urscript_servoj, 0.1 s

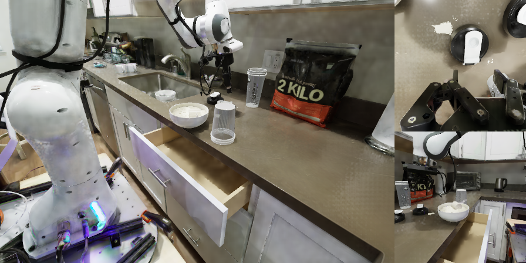R joints -8 17 18 -109 -20 137 73, 667 82 119, 23 -11 -97, 75 65 10, 61. Camera -10 -486 380, 56 66 -49, 76 -64 1
servoj([-0.1419, 0.2988, 0.3227, -1.8998, -0.3474, 2.3842, 1.2766])
rq_move(77)

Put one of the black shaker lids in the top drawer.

servoj([-0.1305, 0.4221, 0.3138, -1.7971, -0.3477, 2.3250, 1.2592])
rq_move(79)
